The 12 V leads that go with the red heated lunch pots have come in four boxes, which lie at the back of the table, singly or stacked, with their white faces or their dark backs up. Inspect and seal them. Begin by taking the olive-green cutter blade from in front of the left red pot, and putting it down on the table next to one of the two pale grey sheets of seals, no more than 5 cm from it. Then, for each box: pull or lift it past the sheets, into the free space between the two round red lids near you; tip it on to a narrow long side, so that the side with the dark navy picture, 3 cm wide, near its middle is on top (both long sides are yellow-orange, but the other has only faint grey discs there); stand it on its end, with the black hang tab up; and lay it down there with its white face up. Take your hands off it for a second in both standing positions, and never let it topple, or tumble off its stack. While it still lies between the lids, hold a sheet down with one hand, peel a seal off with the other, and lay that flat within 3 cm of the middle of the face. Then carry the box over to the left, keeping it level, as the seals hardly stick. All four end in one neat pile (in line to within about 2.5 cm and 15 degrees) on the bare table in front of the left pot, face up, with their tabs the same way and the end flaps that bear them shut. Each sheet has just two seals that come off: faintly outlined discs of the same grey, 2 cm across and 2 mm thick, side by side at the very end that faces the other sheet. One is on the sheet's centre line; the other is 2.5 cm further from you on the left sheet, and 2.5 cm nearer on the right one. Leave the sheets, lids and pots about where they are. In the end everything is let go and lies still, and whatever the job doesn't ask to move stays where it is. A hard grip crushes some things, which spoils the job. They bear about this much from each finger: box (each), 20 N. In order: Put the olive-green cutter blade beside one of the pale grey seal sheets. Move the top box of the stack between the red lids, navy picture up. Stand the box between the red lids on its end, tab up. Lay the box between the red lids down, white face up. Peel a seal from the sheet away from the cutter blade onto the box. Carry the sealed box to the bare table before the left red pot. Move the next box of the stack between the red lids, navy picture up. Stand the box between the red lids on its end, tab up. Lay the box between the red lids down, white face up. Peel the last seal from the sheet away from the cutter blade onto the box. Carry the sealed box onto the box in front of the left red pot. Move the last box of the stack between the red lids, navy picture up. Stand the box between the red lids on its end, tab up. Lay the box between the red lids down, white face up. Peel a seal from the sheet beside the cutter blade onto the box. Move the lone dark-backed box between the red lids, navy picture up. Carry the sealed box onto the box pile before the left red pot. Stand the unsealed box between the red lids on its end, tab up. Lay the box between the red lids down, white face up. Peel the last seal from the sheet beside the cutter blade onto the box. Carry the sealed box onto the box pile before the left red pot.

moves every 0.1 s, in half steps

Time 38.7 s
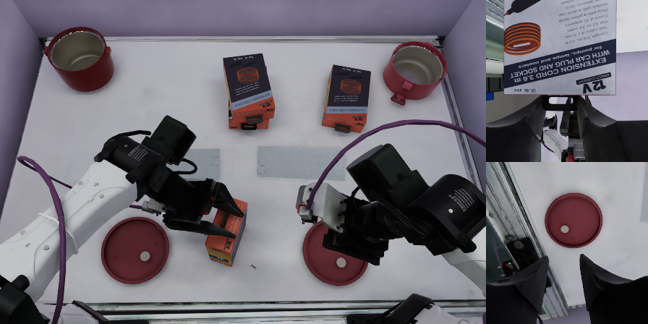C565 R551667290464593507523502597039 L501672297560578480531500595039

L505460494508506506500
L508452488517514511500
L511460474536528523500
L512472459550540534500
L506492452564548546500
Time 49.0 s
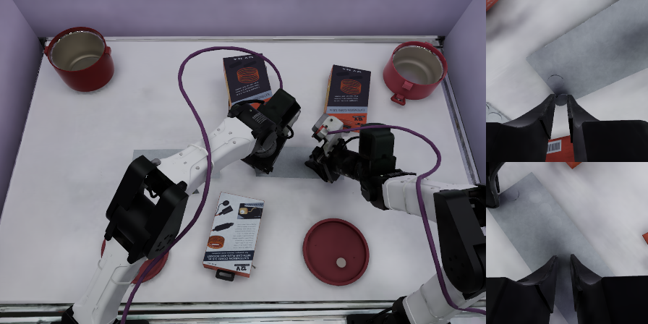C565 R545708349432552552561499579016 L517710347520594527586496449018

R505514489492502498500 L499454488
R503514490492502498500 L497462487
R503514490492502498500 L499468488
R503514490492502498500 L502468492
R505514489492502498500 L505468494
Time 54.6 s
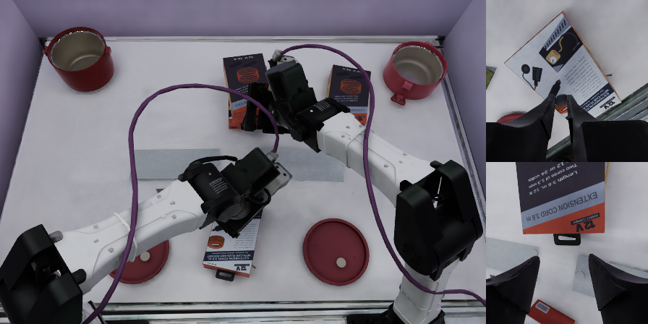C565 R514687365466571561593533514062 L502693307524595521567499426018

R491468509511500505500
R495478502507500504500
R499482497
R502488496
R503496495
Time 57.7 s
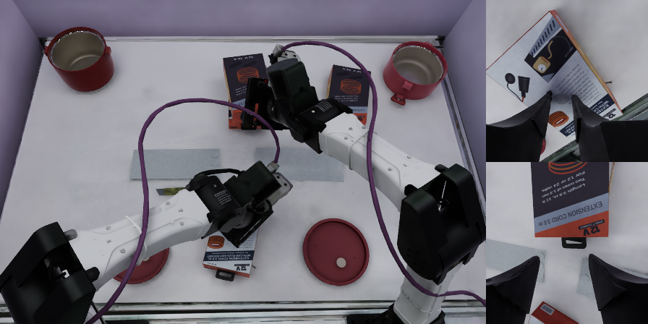C565 R513683366464568564593535515062 L503700305525595521567499426030

L498482499
L499454493503496499506
L497428487504494497506
L492416458513482491515
L491406437527470482511
L483420418543452472517
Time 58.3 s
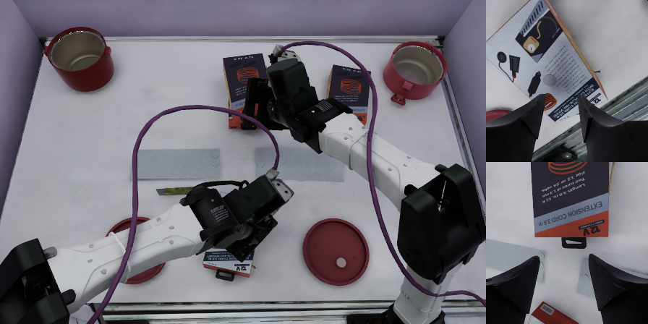C565 R513683366464568564593535515062 L503693297526593527571501430046

L470452404551436470510
L466496420555424467514
L471520443559414463508
L478528478555418463506
L482526500553424462500
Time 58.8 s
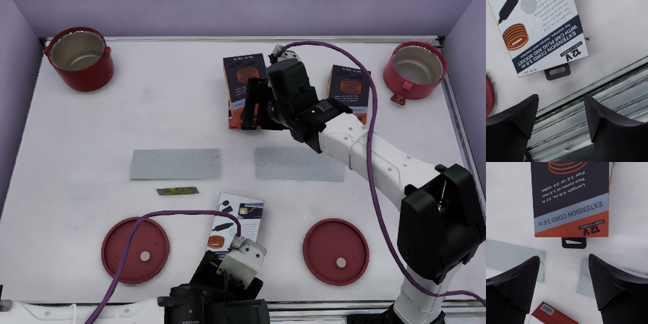C565 R513683366464568564593535515062 L496697275523577559589507456061

L494506521541440467500
L496496530531456475500
L499484529521472481500
L497478523517484488500
L495482520514490494500
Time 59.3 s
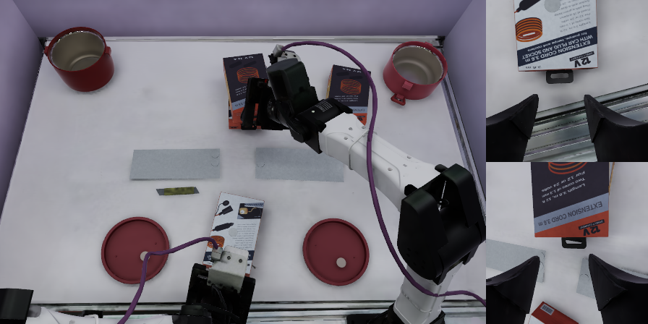C565 R513683366464568564593535515062 L496699276518567572597499476061

L494484517513494497500
L492486516511496501500
L492486516511496501500
L493486514508498502500
L493490510505498503500
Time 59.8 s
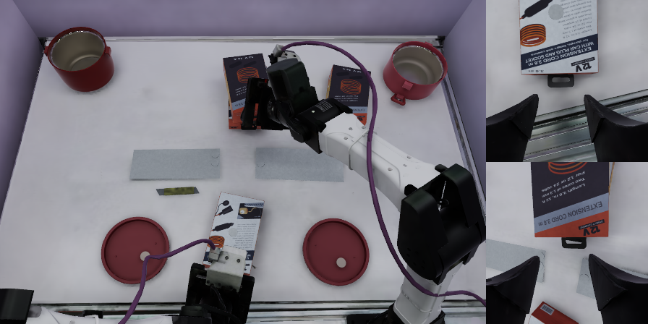C565 R513683366464568564593535515062 L496698278518564574597499478061

L495492506
L496494503
L499494502
L503494499
L504494500
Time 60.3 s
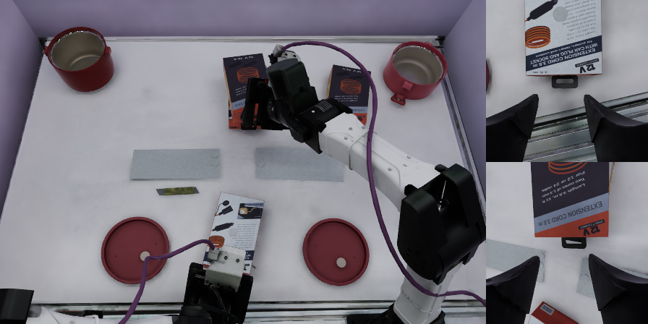C565 R513683366464568564593535515062 L495698278516564575598501478061

L505494498
L507494499
L508494497
L507494499
L507496499
L505496498
L505498498
hold
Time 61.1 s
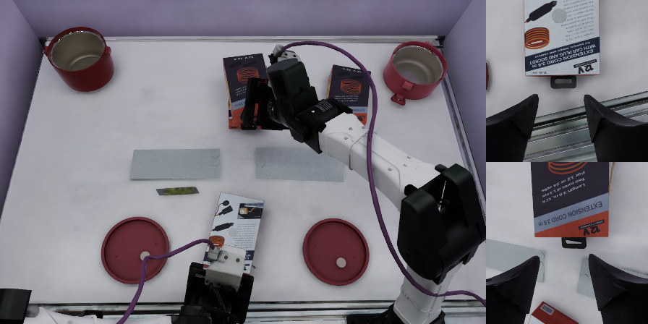C565 R513683366464568564593535515062 L495697278517564575598500478061

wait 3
R498512504 L501514503
R498524508502500501500 L501524507501500498500
R495538513503498504495 L502540514501500498496
R494546517504498504495 L499552520
R493544519506498505500 L491562522
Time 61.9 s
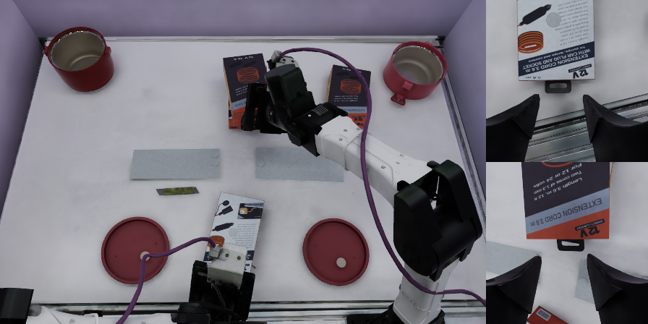C565 R512689366465569564593534515058 L497699280519563576598497478058

R495526520508500506500 L490554515
R495512520508500506500 L493550510500500504495
R495506522508500506500 L492546507498500504495
R496508521506500505500 L487548509
R498512517505500503500 L483546507499500506500
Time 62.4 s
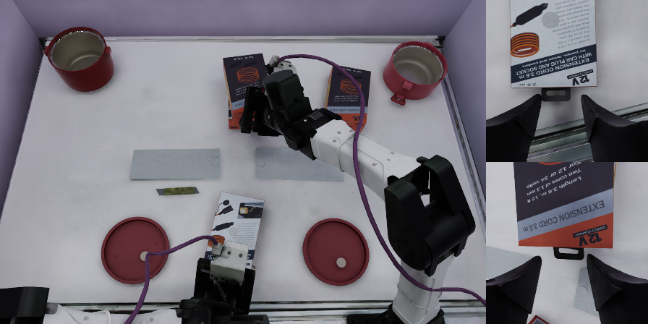C565 R511693368464567565592535515058 L498702282520562576597496478054

R498514513 L483548507497500505500
R500514513 L479554505496500507500
R502512514 L478556504495498509500
R503510513 L476554503495498511500
R502506510 L475552501495500511500
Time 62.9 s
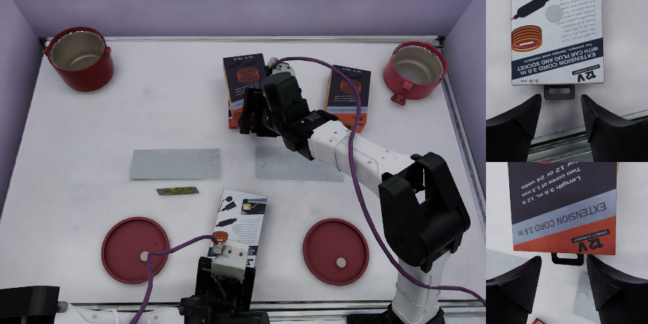C565 R511695369464567565592535515058 L499705283520561577598496478054

R503504508 L480538499494500508500
R503502508 L481534497495500506500
R503502508 L481532497495500506500
R502502505 L481532497495500506500
R502502505502498501494 L482528495496500507500
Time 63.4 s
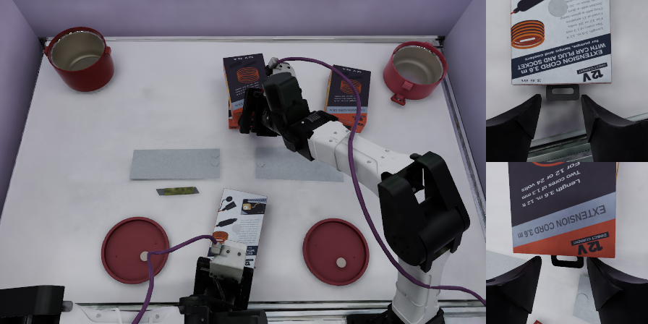C565 R511696369463566566592536516057 L497707283519562576598497479054

R501502503502498501494 L488518496497500505500
R500502500500498500488 L496508498499500502494
R500500500500498500488 L500502500498500499494
R498500499500498500488 L500500500500500500488
R500498500500500500488 L500500500500500500488
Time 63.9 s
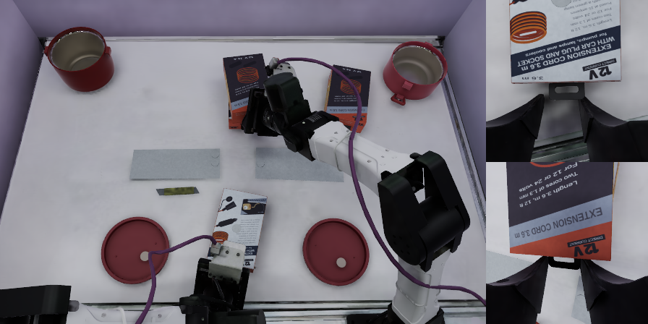C565 R511696370462565566592536517038 L496709283518563576598498478043

R500500500500500500491 L500498500500500500488
R500498500500500500494 L500498500500500500492
R500498500500500500495 L500498500500500500495
R500498500500500500495 L500498500
R500498500500500500505 L500498500
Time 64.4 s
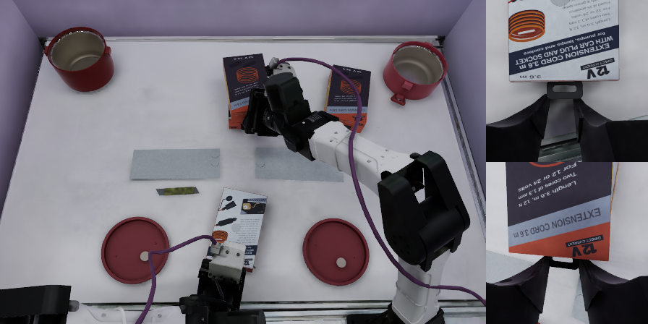C565 R511696370462565566592536517036 L496709283518563575598498478033

L500498500
L500498500500500500517
L500498500500500500517
L500498500500500500512
L500500500
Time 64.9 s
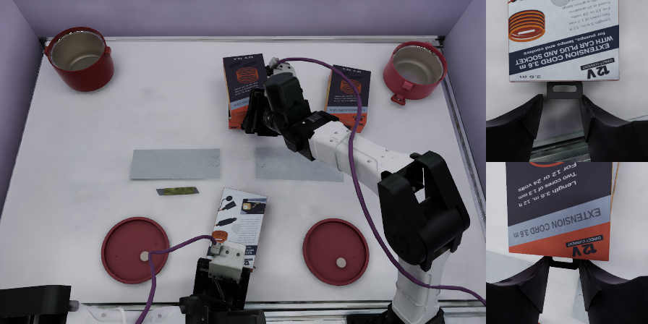C565 R511696370462565566592536517036 L496709283518563575598498478049

L500496500
L498494499
L498478495500500500510
L498460490500500500510
L500432482501500498511
L507406477501500494505
L512408477502500492500
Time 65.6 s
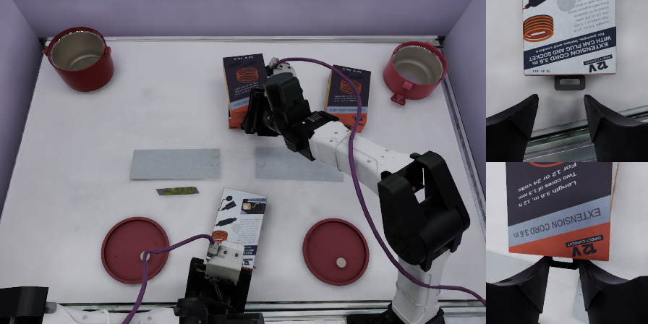C565 R511696370462565566592536517036 L495702281517564575597500478062

L505424482
L496466491
L495494497
L503502499
L506502501
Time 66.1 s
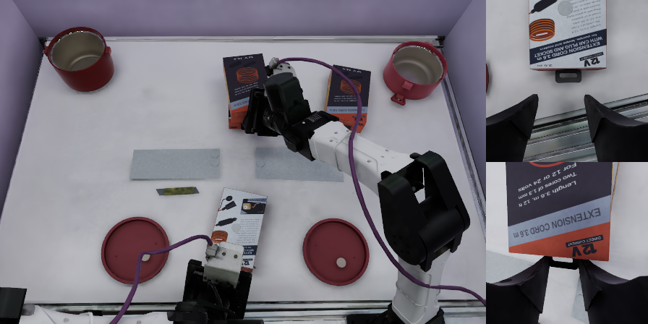C565 R511696370462565566592536517036 L495698279517565574598500478062

L506502501
L504502500
L504502500
L504502500
hold
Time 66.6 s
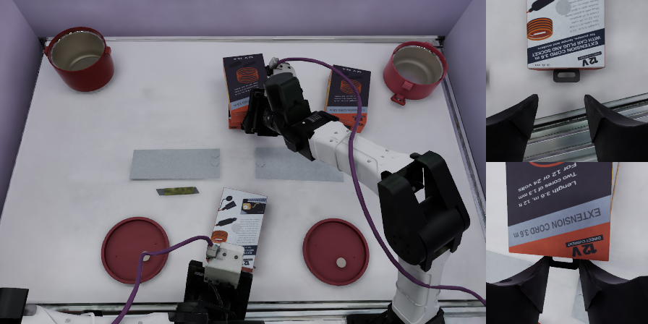C565 R511696370462565566592536517036 L495698279517564574598499478062

hold
hold
L498498504
hold
hold
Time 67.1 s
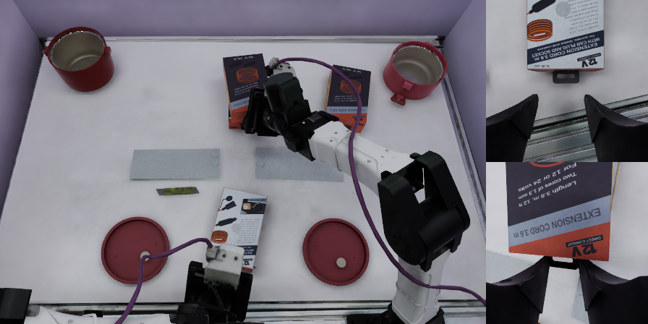C565 R511696370462565566592536517036 L495698279517563576598498479062

hold
hold
L504508506
L509514513
L512524522
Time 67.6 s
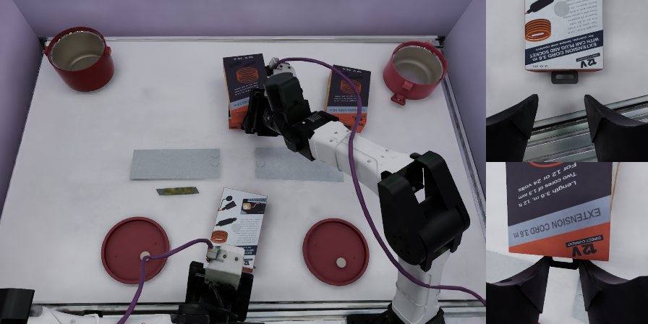C565 R511696370462565566592536517036 L496699279518562576598498478062

L515528528500504500500
L513530527498502499494
L513530522498504499494
L514520512496504498494
L512520508496504498500
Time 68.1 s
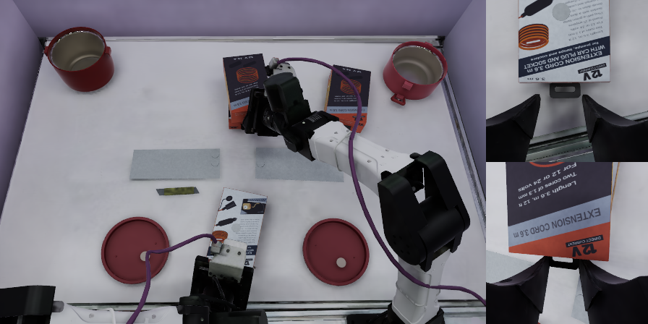C565 R511696370462565566592536517036 L497704283518561577598499478056

L511518505495502497500
L510520507495502497500
L507520508494502499500
L507520508494502499500
L508520506494502499500
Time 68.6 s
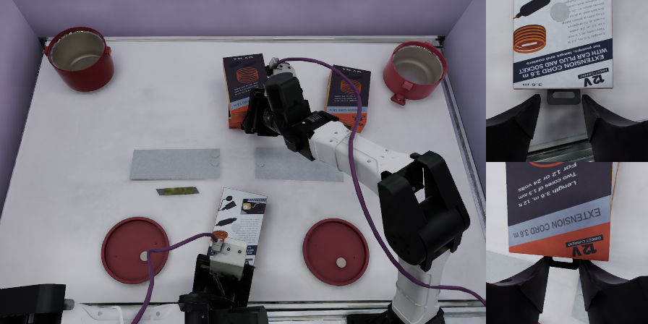C565 R511696369462565566592536517036 L497707285518561577598498479056

L508518502494504499500
L506514501493504501500
L507508499494504499500
L507506499494502499500
L505506498493502501500
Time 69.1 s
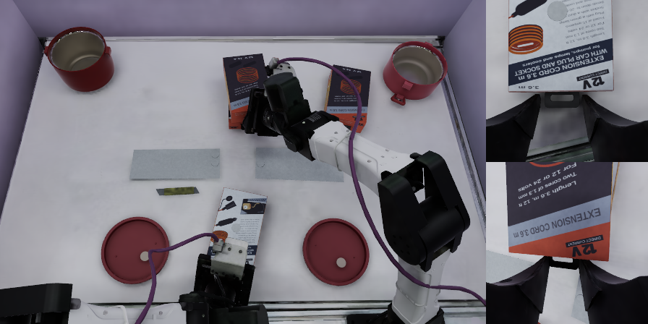C565 R511696369462565566592536517036 L498708285518560578598498478056

L503508499493502501500
L504506497493502501500
L505502498494502499494
L504500496496502500494
L505500498498502499488
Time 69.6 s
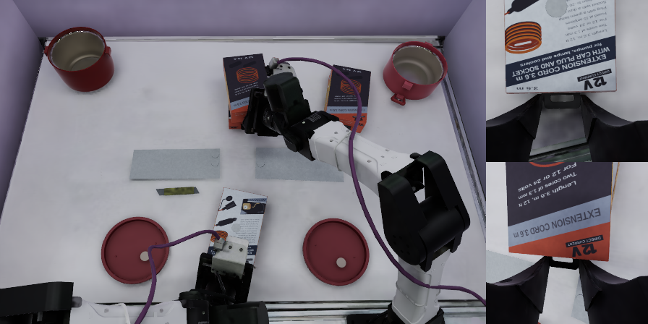C565 R511696369462565566592536517036 L498710285518563575597499477050

L504498500499500497488
L504496500501500498488
L502496501501500498490
L502496501501500498493
L502496501501500498494
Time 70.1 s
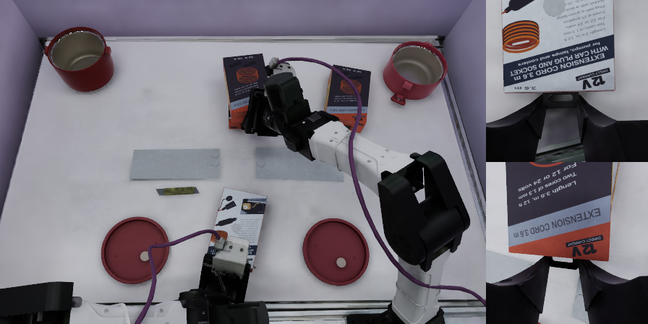C565 R511696369462565566592536517036 L498710285519563575597498477039

L502496501501500498494
L502496501501500498504
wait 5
R501490498 L502488501
R500482496 L502480501
R502458492 L499456502
R502436487 L496436503
R506420465 L487426512501498503500
R509404446 L477424520
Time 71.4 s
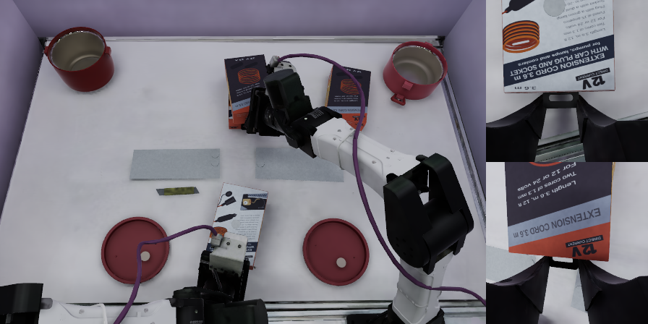C565 R512692367464568563592535515036 L498701286521562576597495477039

R510404431512498499500 L446440536499496506500
R508420417514496494500 L421454545500494509500
R506454409518488478500 L401462558500494509500
R507480411523484463500 L382476561498496513500
R514490406535478444500 L372488563496500516500
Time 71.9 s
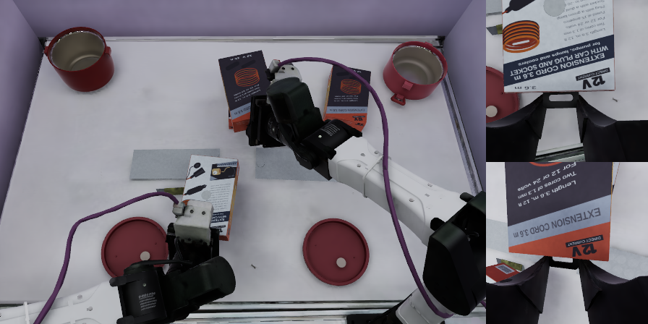C565 R512678352463565567593526526036 L482690298515560578599492487039

R519490400546472431500 L375490562495502518500
R523484393554468424500 L385494559494508517500
R525474396562468422500 L394498559495510515500
R528478404567468422500 L403502559494512512500
R530482410568470422500 L410502562494516508500
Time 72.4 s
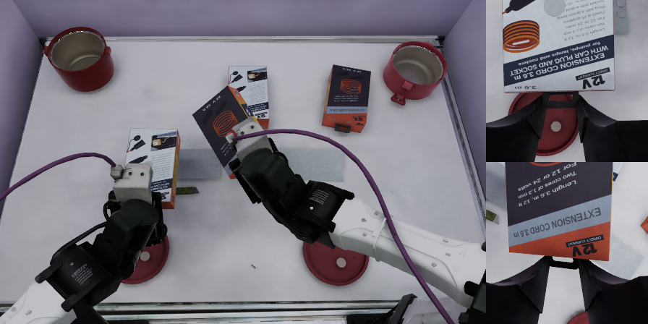C565 R512678327471559575581474552036 L454686312502562578600499498039

R532490411568472422500 L419500567496518504500
R529492412569474425500 L423498573500518500500
R529496412568474427500 L429498578503520499500
R530500410570474428500 L429492587506520496500
R529500421566478437500 L426484597511520496500
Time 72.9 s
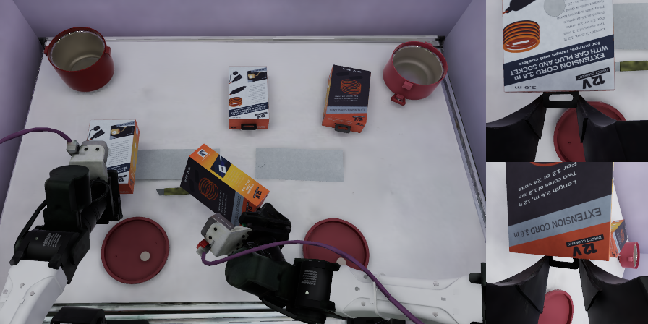C565 R513683305471544585538424553036 L431692321497570572600501503039

R529500429559484445500 L424470607517518497500
R524500452549492460500 L420464619523516498500
R524510465539498471500 L416466621525514499500
R524526483527504482500 L420472614522512500500
R523538494520508492500 L424474605522512500500
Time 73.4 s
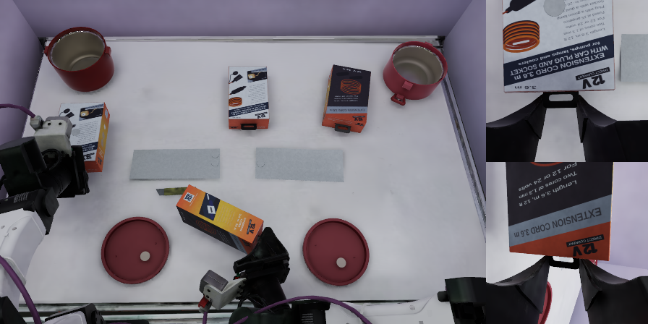C565 R514686295468532589512408537036 L411695335496570571600500505039

R520546501514510498500 L443478590521512502500
R520552501511508501500 L456482579521512502500
R518548500509508505500 L477498563520512501500
R516542499508506506500 L490512551518510500500
R516534499508506506500 L498522544516510499500
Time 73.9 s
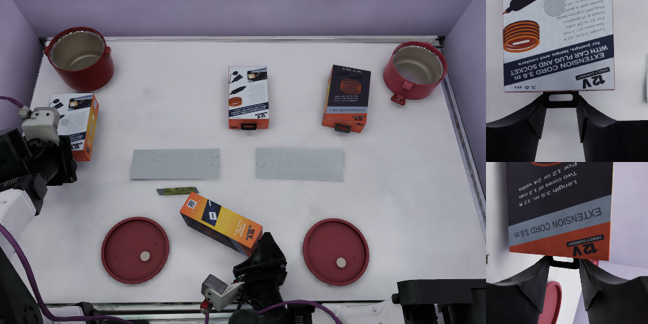C565 R515696295470531590510407535036 L403698343496568574600501504039

R518530500508506506500 L503534535516508499500
R518522500508508506500 L506542523513508497500
R518516500508508506500 L511544514509508496500
R520508501507508504500 L510534516509508496500
R521506499507506504500 L507524517511508496500
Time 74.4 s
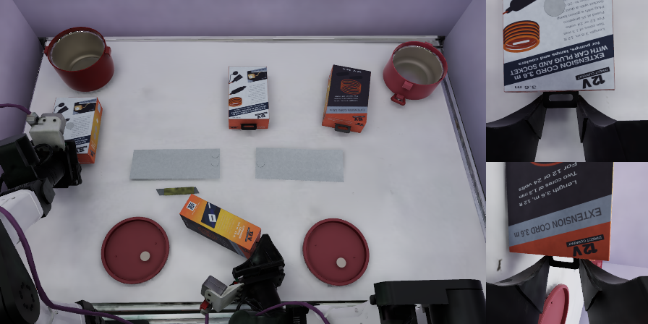C565 R514700295469530590512407535036 L403706345497566575600502503039

R522504500506506501515 L508522515511506496500
R523504498506506501515 L508524511508506497500
R525506499507506499519 L509520509508506497500
R525506499507508499507 L510518507506506496500
R523506498505506498505 L511516505504506496500
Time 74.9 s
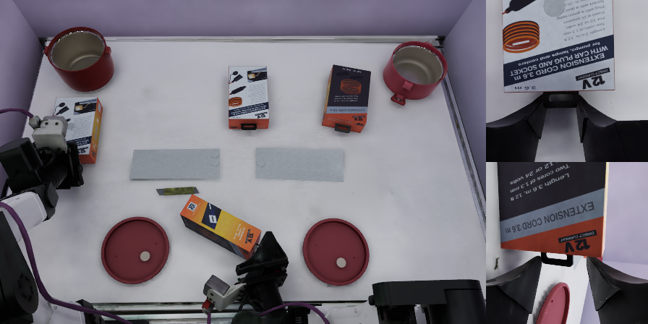C565 R516700295471528591513406533057 L403709346496564577600503503039

R514504498 L511514505503506495500
R522498491 L512512504503506495514
R531494482 L512512504503506495500
R536482478495500506505 L512510504503506495518
R538466479489500512505 L513512502501506494508
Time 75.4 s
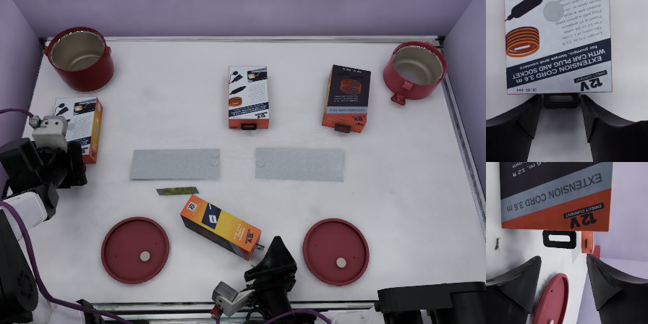C565 R520699293471527592513406532060 L403709346497563578600502502055

R530440484469498529510 L512514499500506496505
R527428487452494541506 L510510498
R514426489431486552510 L505498491
R500430491417480559506 L504492484
R476448495409476561511 L503476463
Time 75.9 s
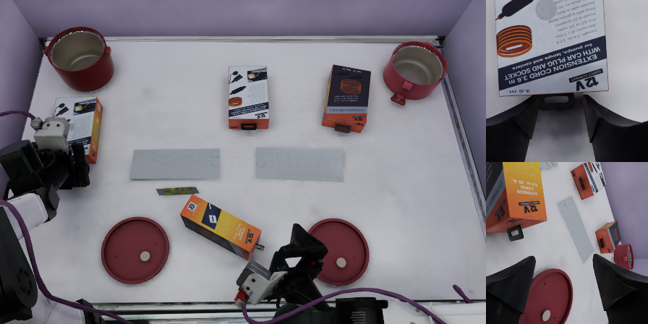C565 R524680293457537582544429555074 L404710346500562578600501500058

R455462491405470564507 L504460444
R435486487406464562506 L504452439
R418496485407460565500 L503448450
R409502481421460559500 L506470467
R403500478437464553500 L509494473493502496500
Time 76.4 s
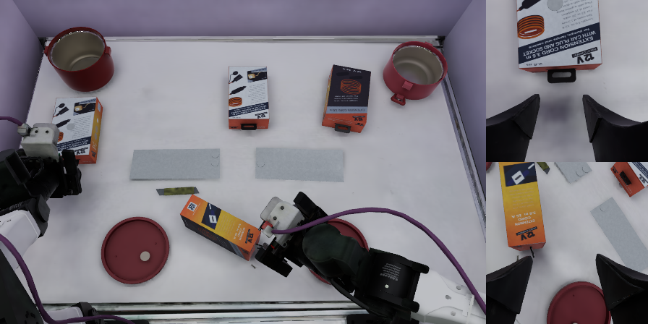C565 R520681300439554558557480580081 L403702339499560580600502500058

R408496478460468543500 L508506479491500495500
R416490480477474536500 L506504483493500496500
R437478486489480530500 L504500488
R455472491495486524500 L503498490
R471474490495488518500 L504496493
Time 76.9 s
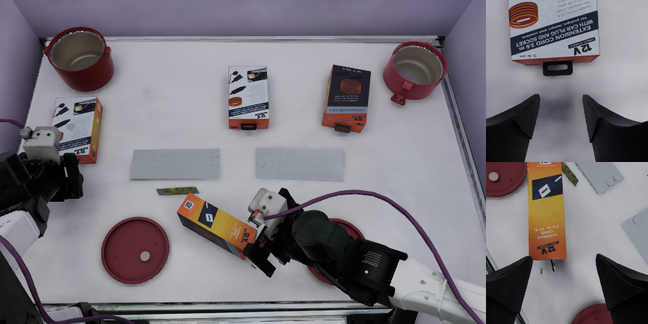C565 R511683299428552546552496585081 L404703337500563577600500500058

R479480489495490513500 L502492496
R483484489495490511500 L500492500
R484486492495492511500 L499496502
R487486491495492509500
R489488495497494505500
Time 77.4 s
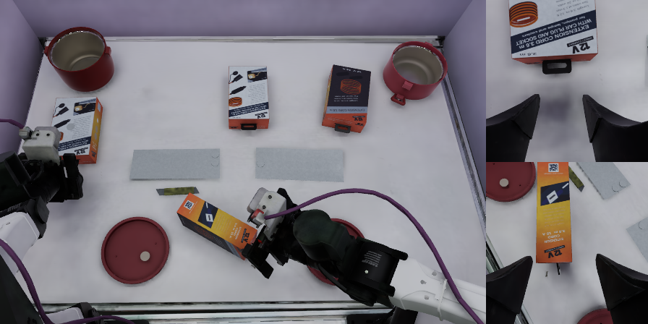C565 R509682298425550543549500587081 L405702336500563577600500500058

R493492496
R496492500
R497492501
R498492504
R498492504
R498492504
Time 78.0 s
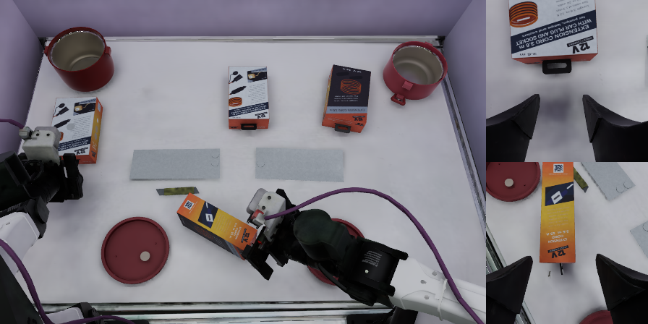C565 R509682297424550541548501588081 L405702336500563577600500500058

R498494504
R499496502
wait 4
R490510502502500501500
R477520502504500500500
R469530504506500501495
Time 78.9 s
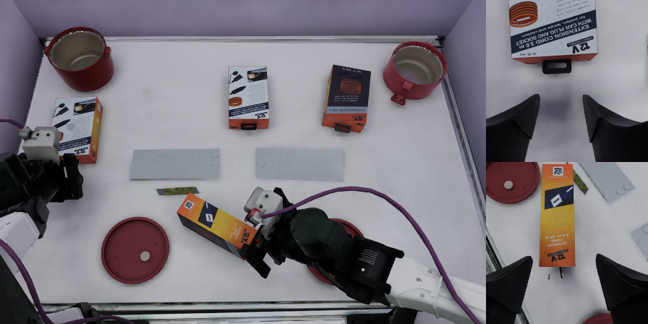C565 R507683298424550541548501588080 L405702336500563577600500500058

R462534503510500503495
R471532503508500506491
R479534505508502506494
R491542504505502503491
R495550502504502502495
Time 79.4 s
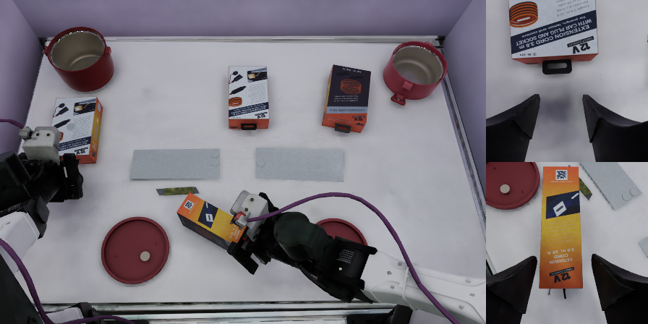C565 R502688299423548543548499588068 L405702336500563578600500500058

R498548499
R499544497
R502530496
R503518495
R506514492502500501494
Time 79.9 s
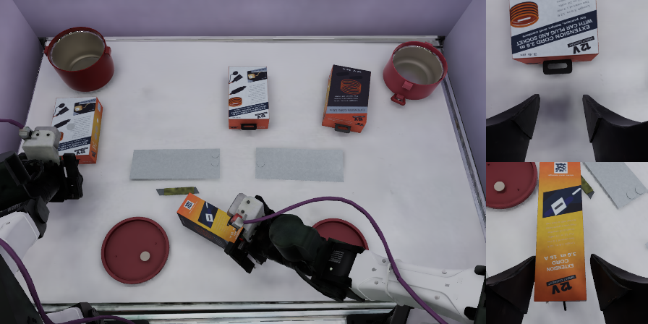C565 R500692300423546543548499588066 L404702336500563578600500500058

R509516491501500498494
R512518490501500498488
R512520490500500496488
R511518492499500497488
R504510496501500498491
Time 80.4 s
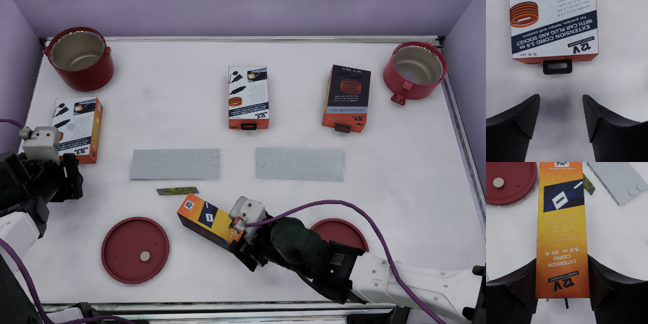C565 R501694299423547543548499588050 L404702336500563578600500500058

R504504497501500498494
R504504497501500498494
R504490497499498497494
R503474499499498497504
R505458498505490487500
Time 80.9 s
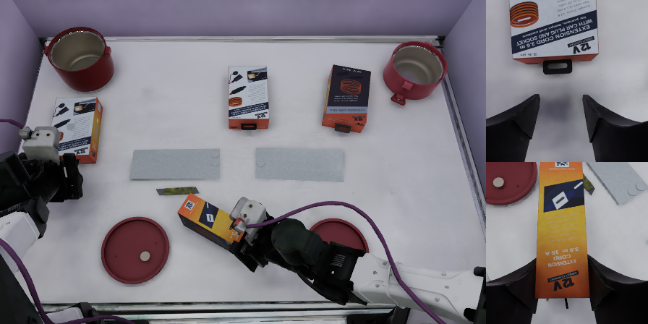C565 R501694299423546544548498587050 L404702336500563578600500500058

R506442501508480475500
R504422506518462455500
R505410507524446438500
R510414503529434425500
R521430495529428412500
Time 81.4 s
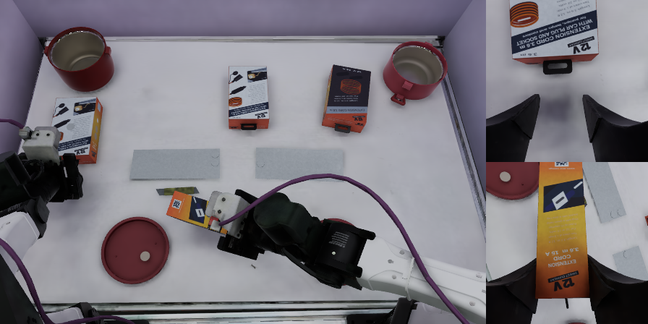C565 R499677301429560536526476593050 L404702336500563578600500500058

R529462488528424400500
R536482482527424393500
R538488474527422393500
R539484477529422394500
R539484481530424396500
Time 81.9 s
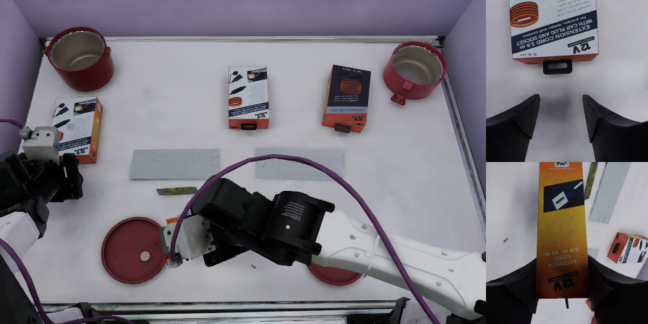C565 R496671299458587524467461586050 L404702336500563578600500500058

R539486484533424395500
R542494483534426396500
R542498483534426396500
R542502488533430400500
R538502492533434404500
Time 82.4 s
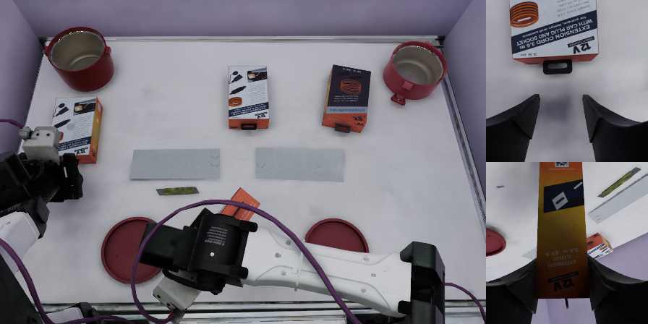C565 R495674294497595532418479553050 L404702336500563578600500500058

R538502499527448424500
R536502505522460439500
R531504509515476461500
R529512513509486473500
R529522510505492478500
